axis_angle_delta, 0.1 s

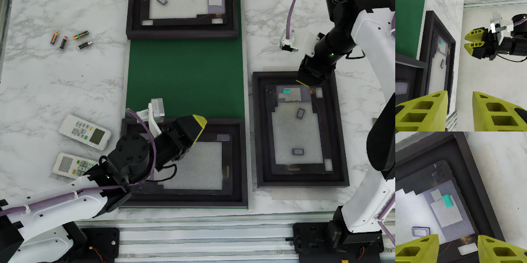R 380 -246 102, 2 25 -97, 91 -40 -9, 33. L 240 2 150, 59 -78 -21, 6 -21 98, 20. Camera -1 -2 856, 30 2 -95, -2 -100 -3

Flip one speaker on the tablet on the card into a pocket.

right position: -0.7 -0.5 -0.7; rotation: -0.18 0.09 -0.98 23.9; gripper: 3.4
left position: 1.8 -1.8 1.6; rotation: -0.95 -0.24 0.21 11.6
